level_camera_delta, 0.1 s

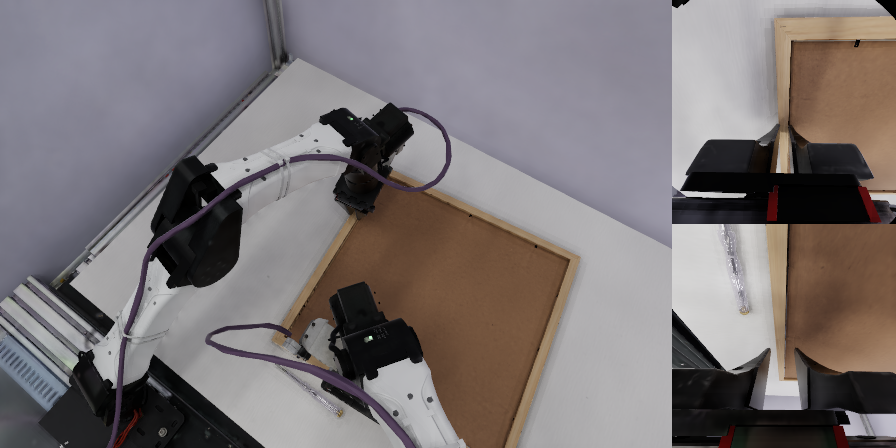R 73 711 65, -3 100 -1, 50 2 86, 39. L 42 729 402, 14 96 23, 87 0 -50, 15. Camera 756, 0 89 45, 100 0 0

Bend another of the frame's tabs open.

R501489502503500502501 L488524488493501507485
